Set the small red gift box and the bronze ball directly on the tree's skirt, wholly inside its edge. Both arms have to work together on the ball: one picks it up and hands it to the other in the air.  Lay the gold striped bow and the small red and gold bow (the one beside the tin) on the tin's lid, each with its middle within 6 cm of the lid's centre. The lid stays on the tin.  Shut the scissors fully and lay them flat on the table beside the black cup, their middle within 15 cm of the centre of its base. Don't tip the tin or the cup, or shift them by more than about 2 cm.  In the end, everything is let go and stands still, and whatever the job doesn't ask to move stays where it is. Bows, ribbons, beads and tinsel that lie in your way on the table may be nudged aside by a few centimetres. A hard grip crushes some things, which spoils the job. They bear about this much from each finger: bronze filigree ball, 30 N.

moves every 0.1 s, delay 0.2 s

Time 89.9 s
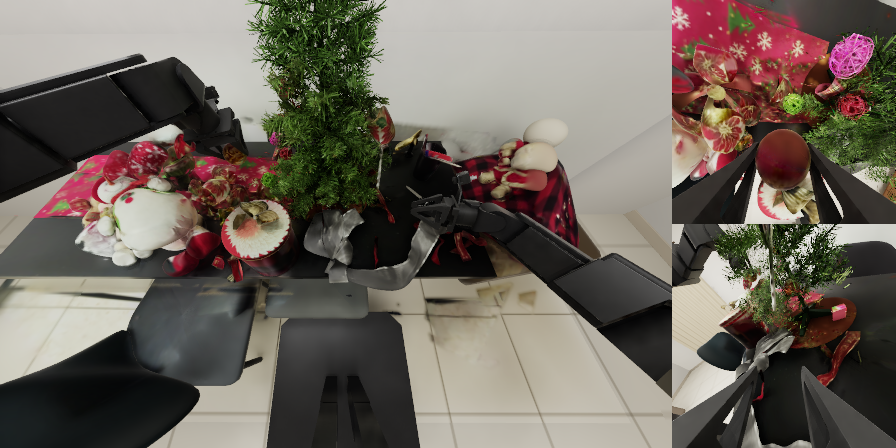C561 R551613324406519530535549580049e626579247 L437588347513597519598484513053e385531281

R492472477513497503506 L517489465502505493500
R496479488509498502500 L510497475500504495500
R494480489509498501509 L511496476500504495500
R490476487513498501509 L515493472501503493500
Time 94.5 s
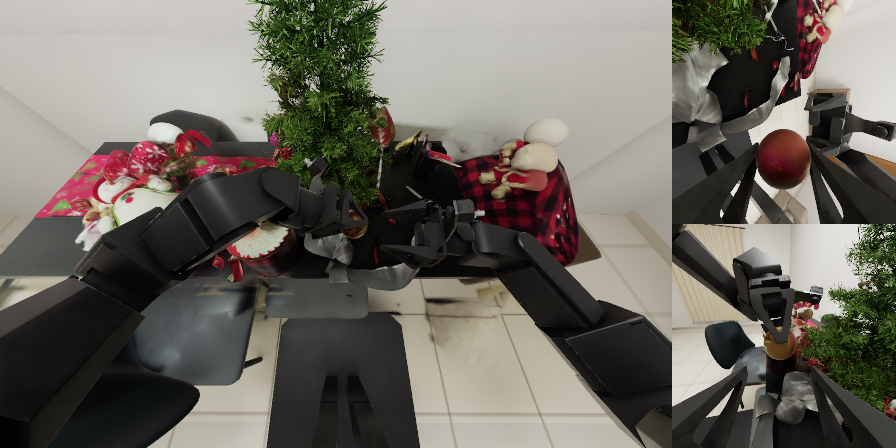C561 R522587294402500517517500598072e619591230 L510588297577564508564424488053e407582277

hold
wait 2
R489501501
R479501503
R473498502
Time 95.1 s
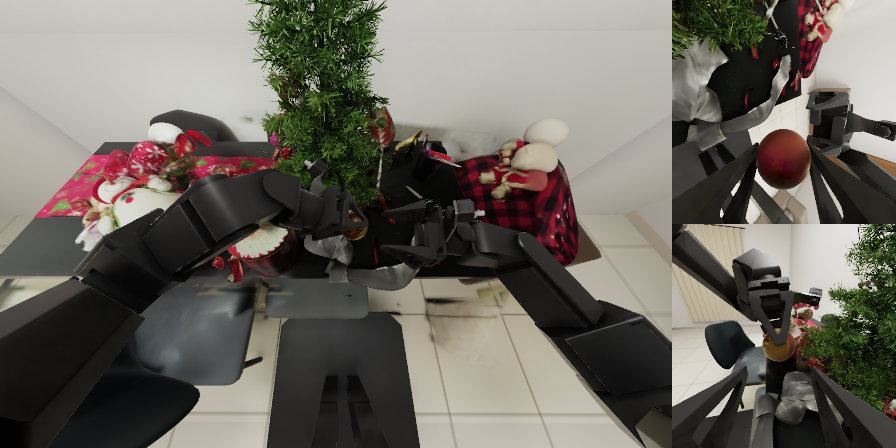C561 R522587294402500517517500598072e619591230 L510589296577564507564424489053e407582277

R476498501
R481498500
R484497500
R491498499
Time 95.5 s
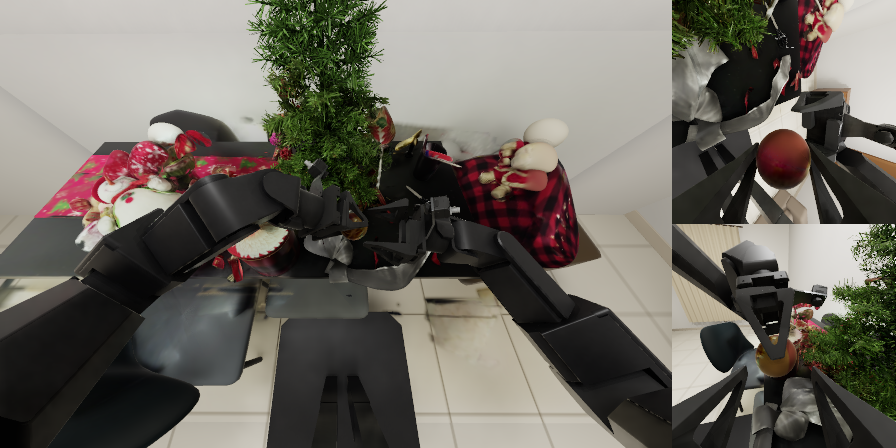C561 R514588296402501518518501598072e613595233 L510589296577564507564424489053e407582277

R492498499501500500495
R492499499501500500495
R489498499
R490498500
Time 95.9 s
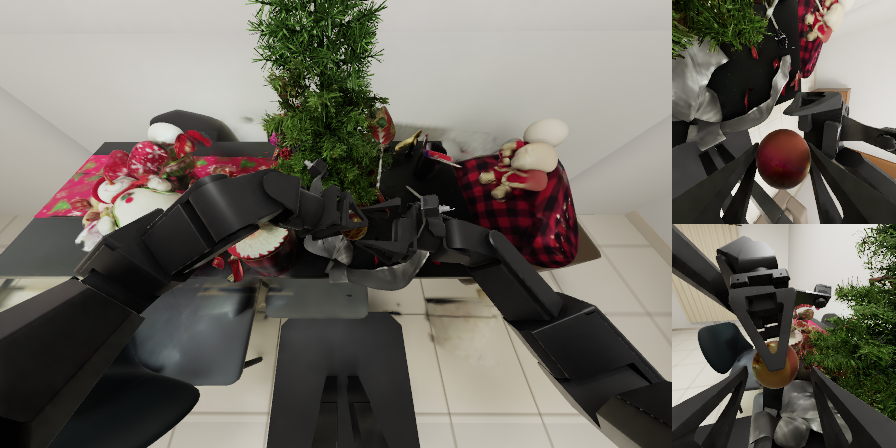C561 R510588296402501518518501598069e610598235 L510589296577564507564424489053e407582277

R491499500
R492500500
R494499500500500500495
R496499500501500500495
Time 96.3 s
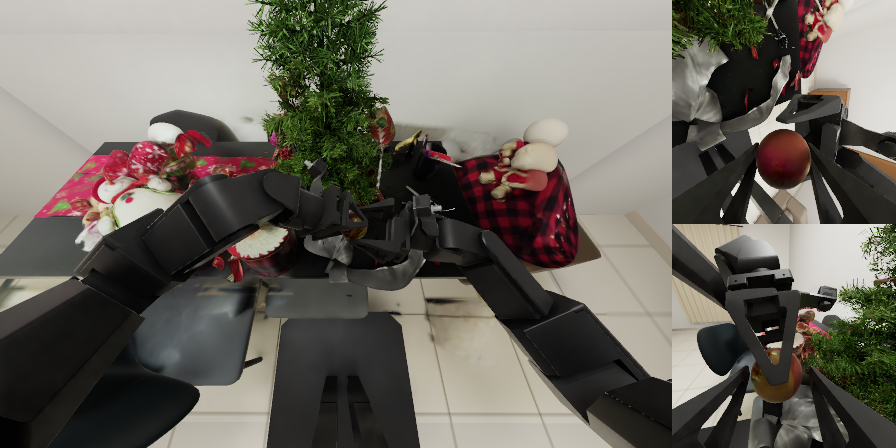C561 R507587296402500518518500598067e608599236 L510589296577564507564424489053e407582277

R498499499501499501492
R498499499501499500492
R498499500500500500492
R499499500500500501492
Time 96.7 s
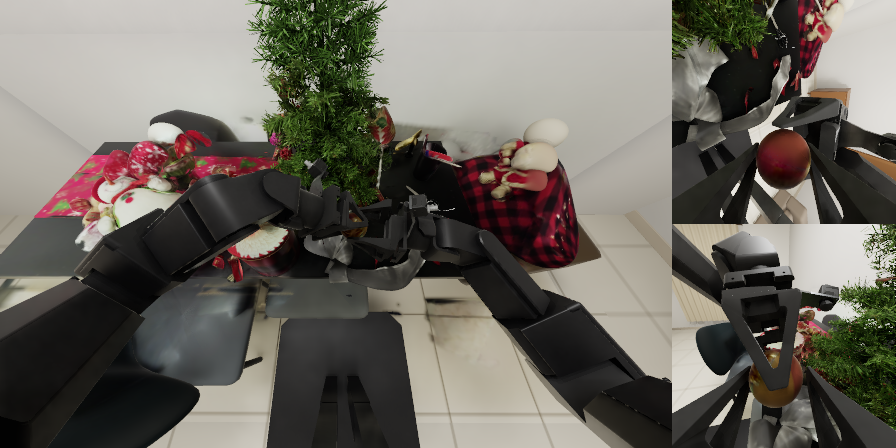C561 R506588297402501518518500598060e607600237 L510589296577564507564424489053e407582277

R499499499500500501492
R499500500500500500492
R499500500500500500495
R499499500500500501495
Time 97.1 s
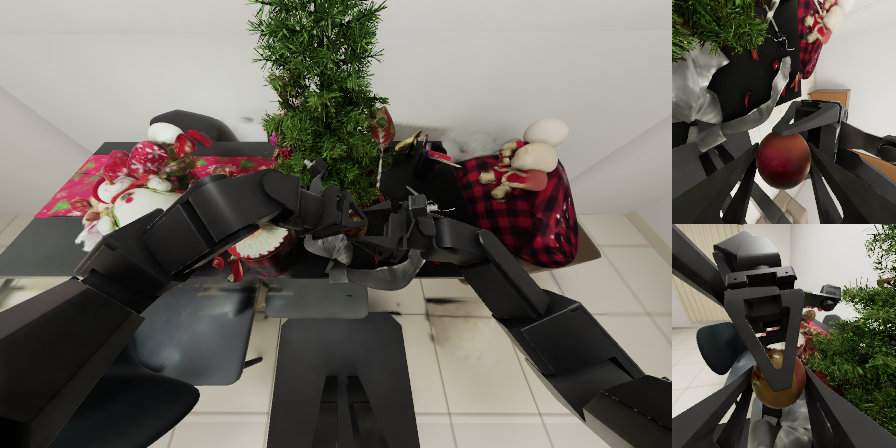C561 R506587296402501518518500598053e607600237 L510589297577564508564424489053e407582277

R499500500500500501506
hold
hold
hold
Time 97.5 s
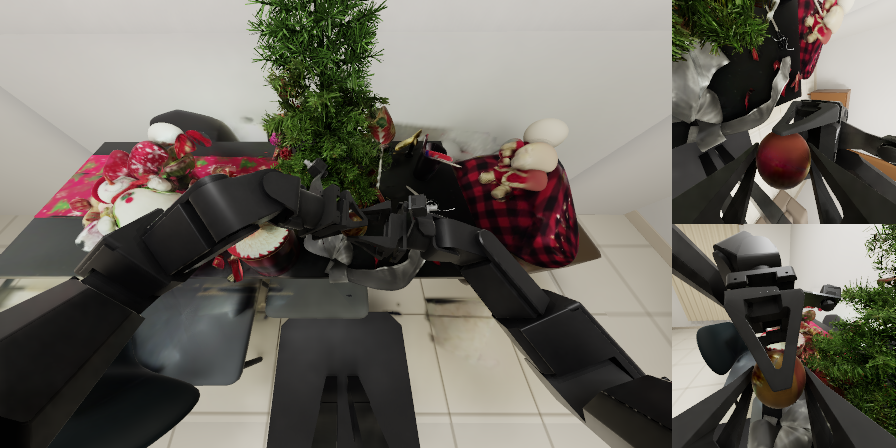C561 R506587296402501518518500598053e607600237 L510589297577564508564424489053e407582277

L500501500499500500523
L500501500499501500523
L501500500500500499514
R502501500
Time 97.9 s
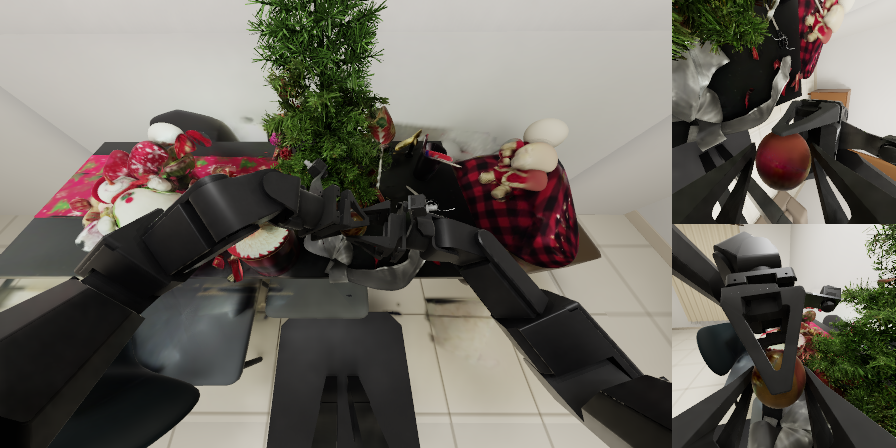C561 R506587296402501518518500598053e607600237 L510589297577564508564424489060e407582277

R502502500
R502502500
R501502500
R512502498 L491493500
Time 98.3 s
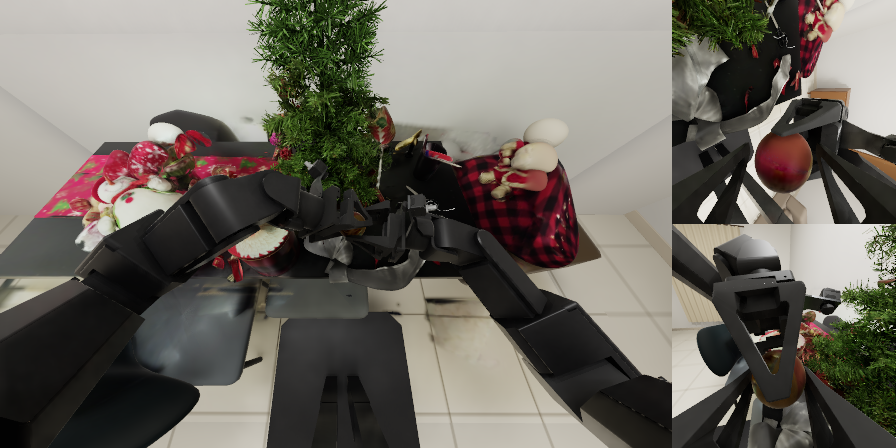C561 R505587296402500518518500598053e607600237 L510589296577564507564424489074e407582276

R524501495 L482486499
R537504498 L471480503503500501500
R540509498 L465479502504500502500
R539510501 L463478505505499502500
R538515508498502498500 L464482504507501503500
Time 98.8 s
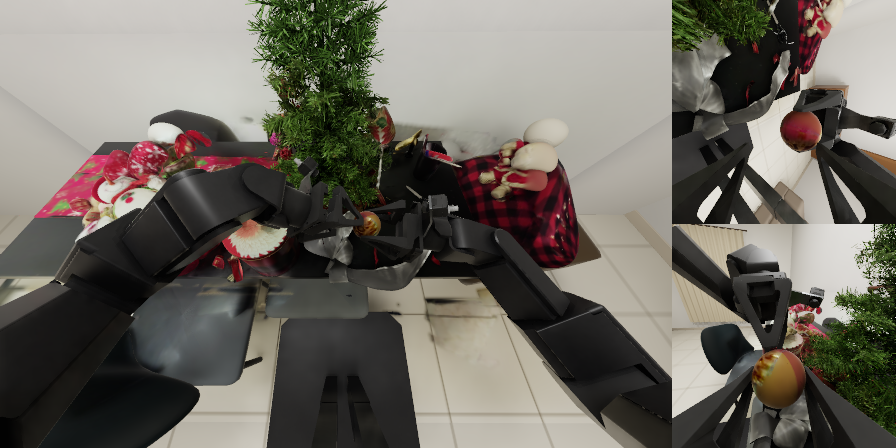C561 R512586296401498517517499599053e612596235 L506586294577563504563423490074e403580275

R537520515498502498500 L461488504509503505500
R537523519498502498500 L458492505509503506500
R526518515498503497500 L472495507507500505500
R524516519498503497500 L473497506507501505500
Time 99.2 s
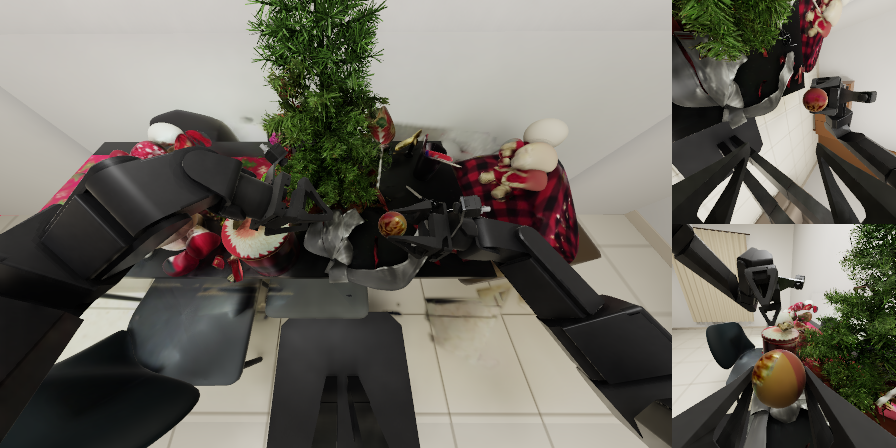C561 R527589297401497515515498599053e620590232 L490580294575566505566427482074e389569268

R525516521 L470496503509505505500
R531521530500503497500 L455501507509502508500
R524514524500504498500 L469502506505500506500
R521514523499505498500 L471505505504499506500
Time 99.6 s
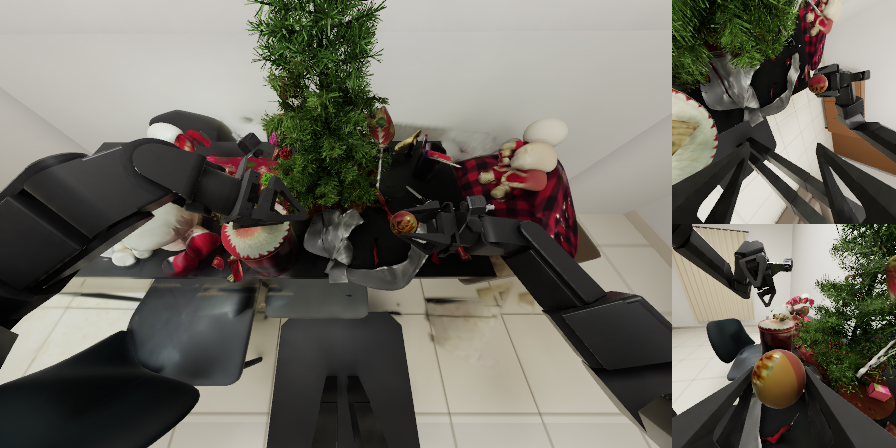C561 R535595302401499515515500599053e621588233 L479578295571570508568433469074e379559259

R521518525499505497500 L468503503507502506500
R525520532499507497500 L454506503507500509500
R517512523499505498500 L467505505505499507500
R511513524498506498500 L470506502504499507500
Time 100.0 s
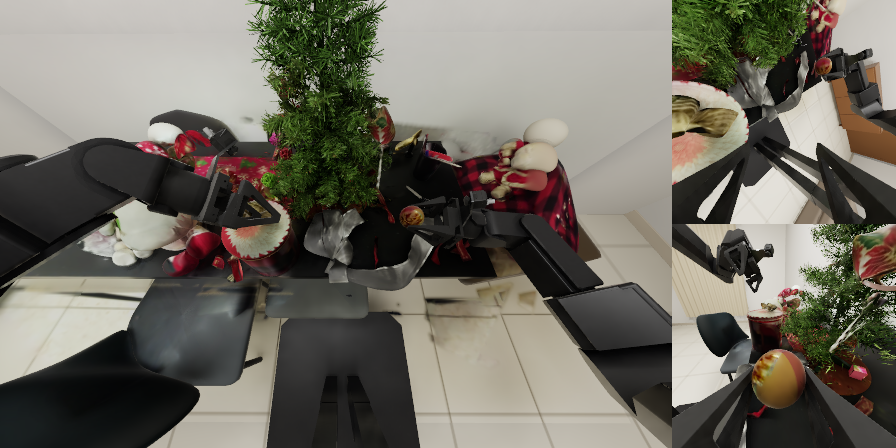C561 R543602310402503520520500598053e621588237 L468578295567573511571441460074e371549249

R510517528499507497500 L468505500507501507500
R513522533498508495500 L454508498507499511500
R509514522498506498500 L466506501504498509500
R506514523498507497500 L471507499504498509495
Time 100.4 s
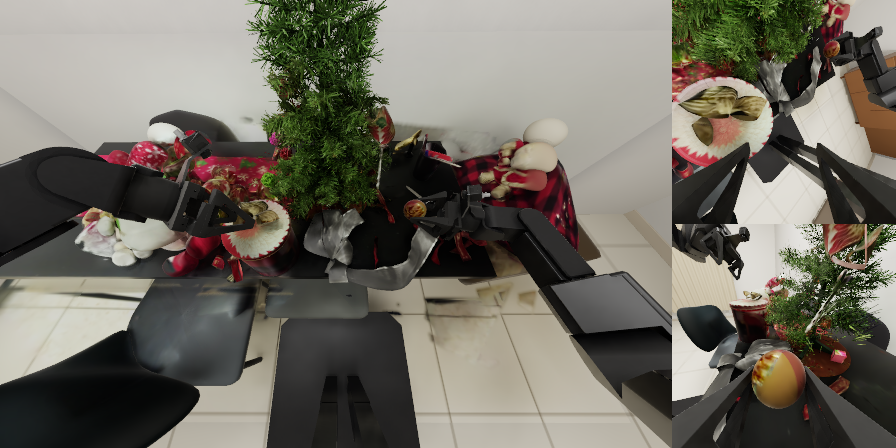C561 R548608320404508527527500596053e620588240 L456580294561578516574451454074e367537239

R504520527498508495500 L470508497507499509495
R504522533498509495500 L458512491505498512494
R502515522498506497500 L469509493502498509500
R495518520497506497500 L473512492501497509492
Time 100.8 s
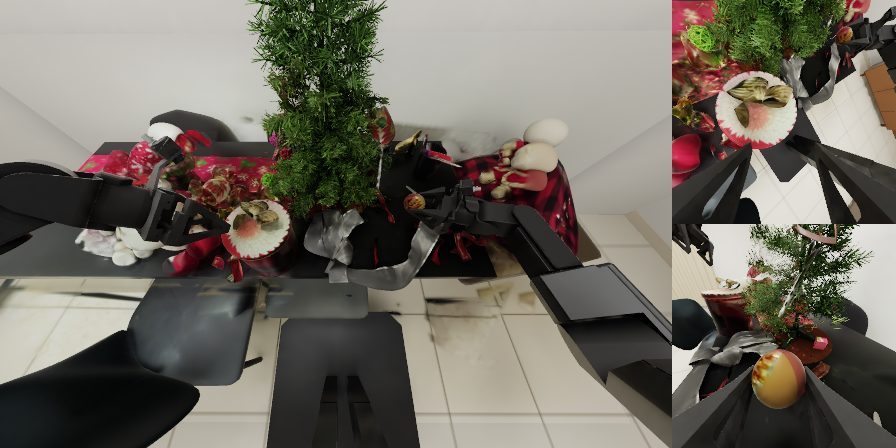C561 R552614330408514537538500593053e617590244 L444581294552582524579465450069e365524231

R491523524497507496500 L472513491505498510493
R487525528497507496500 L463515484503497512500
R491516519498504498500 L474510488501498508500
R485514515499503499500 L478512489501497508495
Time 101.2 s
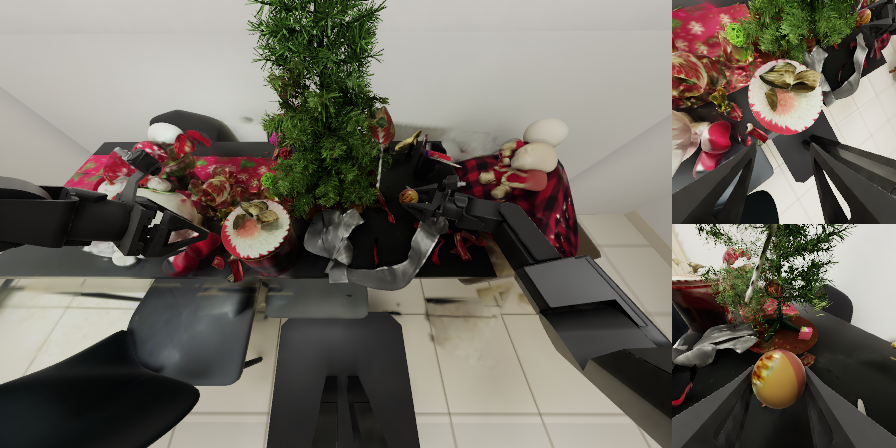C561 R551621339414521546547500588053e613592248 L433585292540586533585479452060e366510226

R478519517499503497500 L476515491504496509495e503488496
R467521518498502499500 L471518484502494510500e504485496
R477513512 L483507491502496506500
R478511509 L490508494501494504500
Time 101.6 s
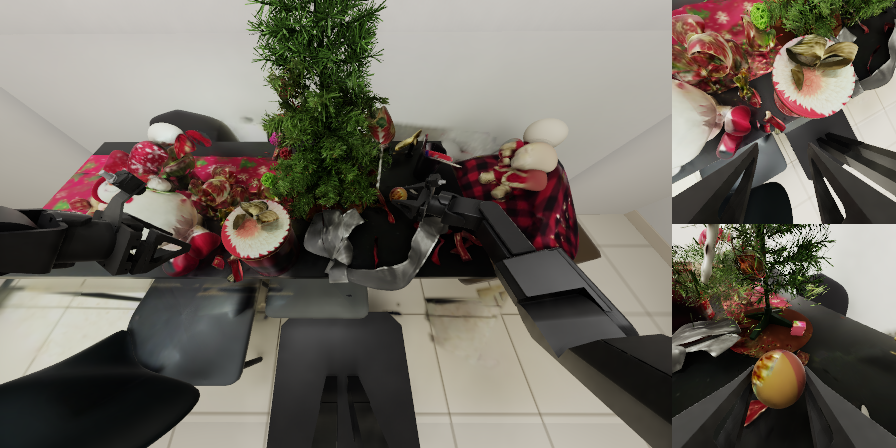C561 R545627346418524551552499585053e607595253 L422591288528588538589491456055e368502224

R474515509 L491513498502490504500
R464515509 L494517495500491503500
R464512507 L503522496499488500500
R473511507 L505524499499484500500
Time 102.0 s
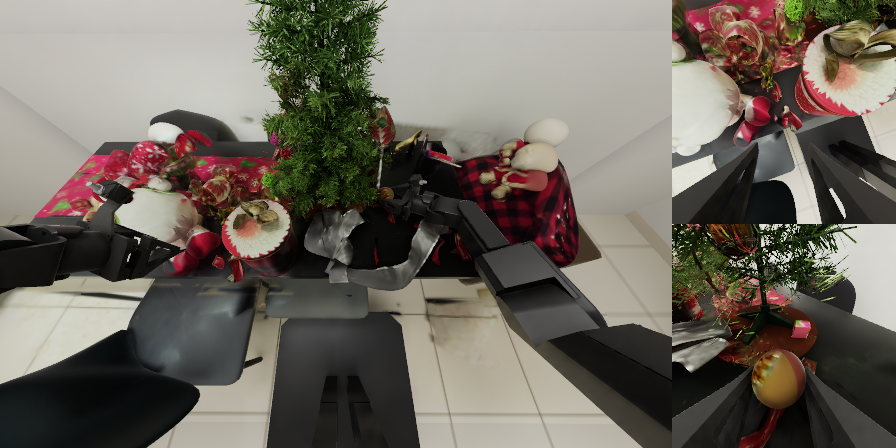C561 R537632350418525552554499584053e601597258 L415594288515588544595500468055e368502225

R487507505 L512526499499484497500
R494503502 L513525499499484497500
R498502501 L509525499498484498500
R498502501 L511525500499484497500
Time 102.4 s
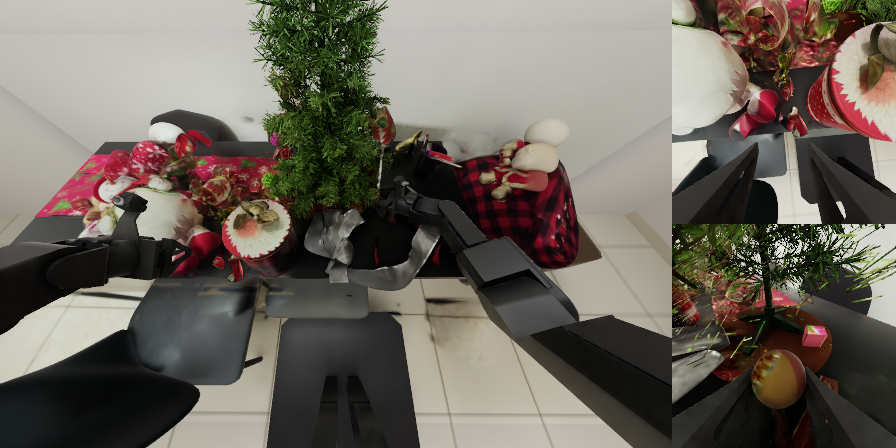C561 R528635352418525551553500585053e595599262 L414603289501588547600502493055e365516230

R498501501 L508523501500484498500
R498500501 L509521502500486498500
R498500501 L505514504500490499500
L504511504500492499500
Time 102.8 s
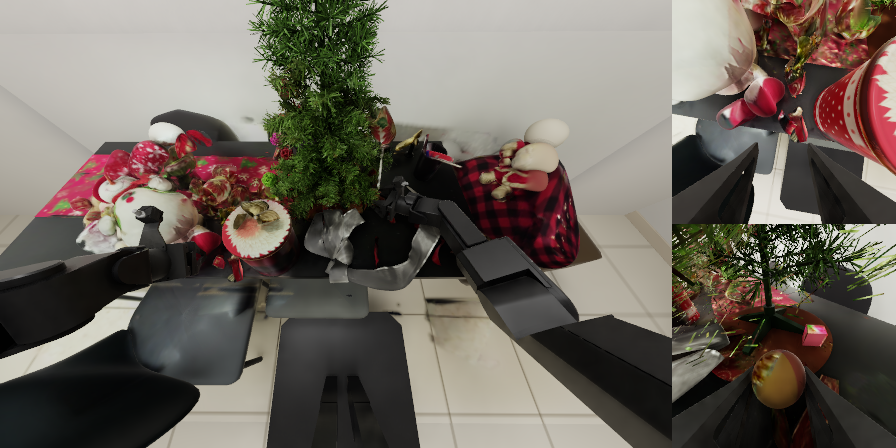C561 R528636352418525551553500585053e595599262 L416612289491589545598501518055e366534236

L498510505501491501500
L501511504501492500500
L502510503500493499500
L499507502500494500500e503511503
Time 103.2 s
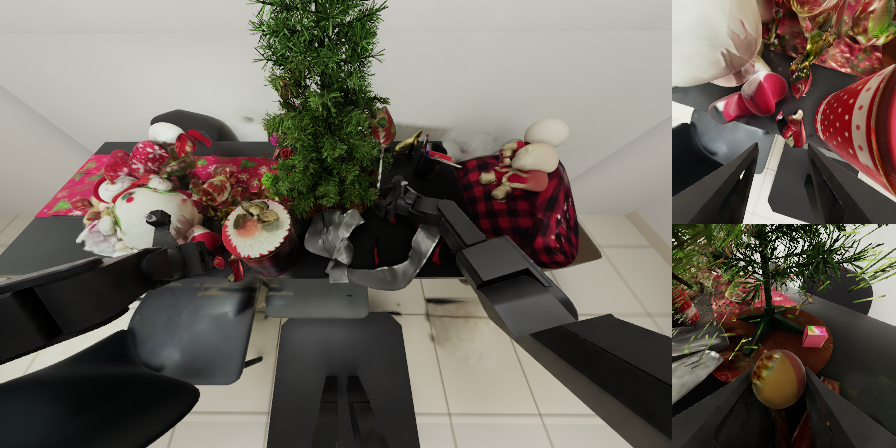C561 R528636352418525551553500585053e594599262 L417616290486589544595500530055e368545238

L499507504501494500500
L498506506501494501500
L500505506501495500500
L500503504
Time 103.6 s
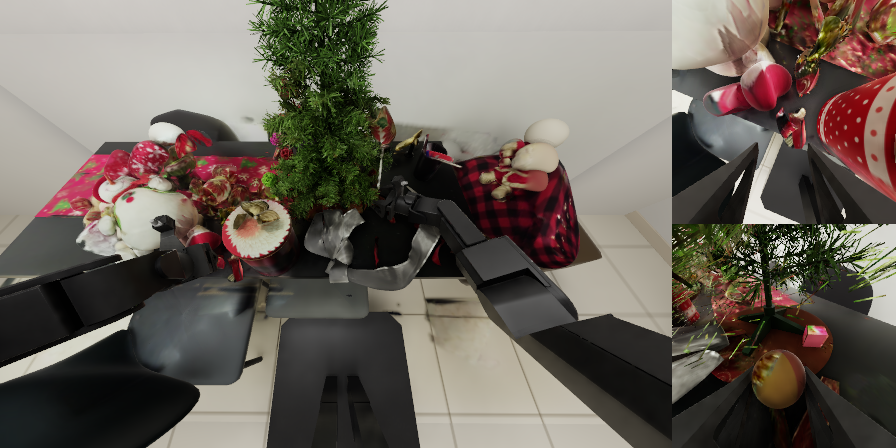C561 R528636352418525551553500585053e594599262 L417620290482589542592501538055e369550239

L498502501
L498502501
L498501500
L498501501
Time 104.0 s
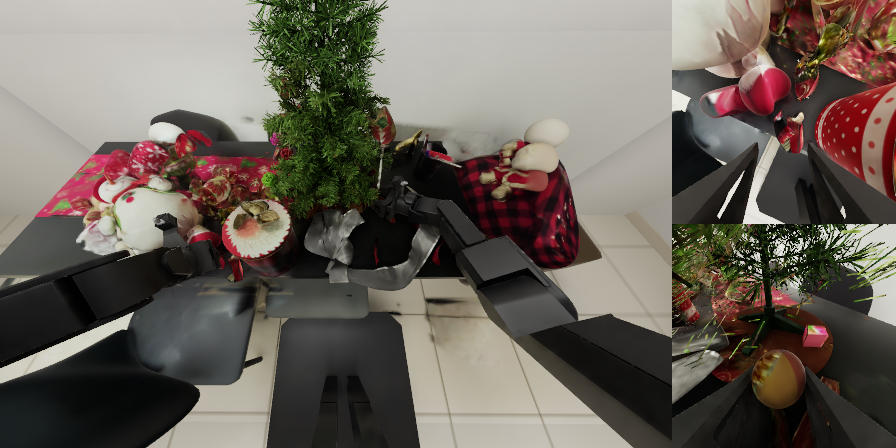C561 R528636352418525551553500585053e594599262 L417620291481589542591500541055e370553240

L498501501
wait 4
R498501501500501499500 L500504500
R496501503 L499507501
R493500502 L499509501
